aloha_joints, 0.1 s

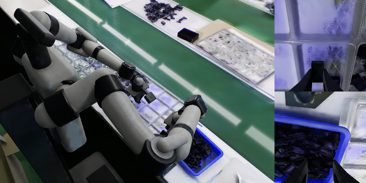R joints -15 83 -20 -122 -61 -67 -45, 325 -305 100, 1 0 -100, -11 99 0, 31. L joints -43 20 -75 -105 -15 77 -56, 365 -8 41, 0 0 -100, -100 -3 0, 14. Camera -160 -621 981, 44 51 -74, 76 -65 0
[-0.754, 0.348, -1.316, -1.825, -0.259, 1.336, -0.983, 0.16, -0.257, 1.441, -0.356, -2.135, -1.063, -1.172, -0.791, 0.35]

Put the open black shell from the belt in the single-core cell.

[-0.749, 0.342, -1.321, -1.805, -0.230, 1.322, -0.942, 0.00, -0.252, 1.440, -0.358, -2.140, -1.068, -1.168, -0.790, 0.25]
